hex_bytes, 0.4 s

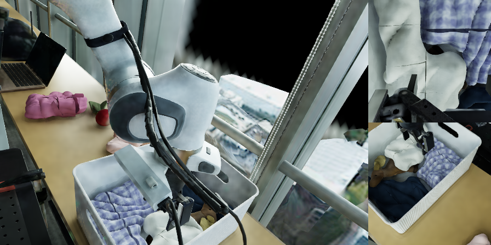R 41 449 361, -3 100 -1, -65 -1 76, 88. Camera 554, 11 48 87, 97 -22 0

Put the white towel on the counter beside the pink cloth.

8087FF8DE8057F87F4001
